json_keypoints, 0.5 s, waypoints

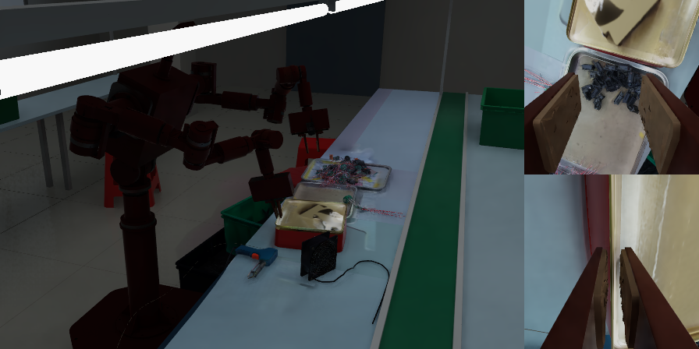R 487 -30 82, 23 7 -97, 96 13 24, 6. L 550 176 265, 23 -23 -94, -91 -38 -14, 33. Camera 1024 -1678 861, -32 88 -34, 94 34 0
{"right": {"points": [459.4, -38.1, 198.1, 474.8, -31.2, 78.6, 499.8, -27.9, 84.8]}, "left": {"points": [521.5, 203.7, 378.2, 525.4, 166.2, 261.3, 573.8, 186.5, 268.4]}}

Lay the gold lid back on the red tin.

{"right": {"points": [462.5, -44.8, 197.5, 480.6, -37.6, 78.6, 499.9, -35.1, 83.4]}, "left": {"points": [521.5, 203.6, 378.1, 525.4, 166.1, 261.1, 574.2, 186.6, 268.4]}}
